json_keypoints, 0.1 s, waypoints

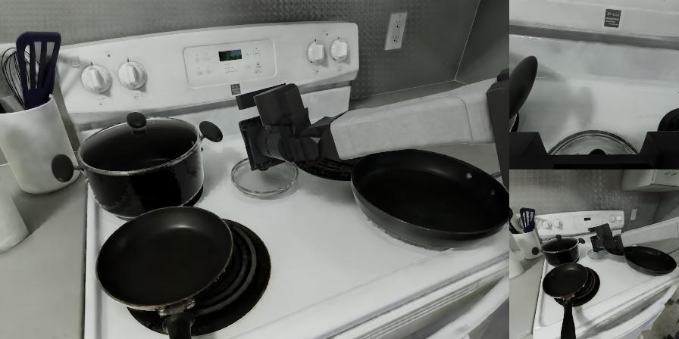R 643 261 55, 93 0 -38, 3 -100 9, 31. Camera 76 494 416, 78 -31 -54, -38 -92 -2
{"arm": {"points": [531.4, 260.7, 100.3, 641.6, 286.3, 52.7, 643.4, 235.0, 57.1]}}

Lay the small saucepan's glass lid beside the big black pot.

{"arm": {"points": [531.4, 272.2, 94.0, 642.6, 286.8, 50.3, 643.8, 266.8, 51.1]}}
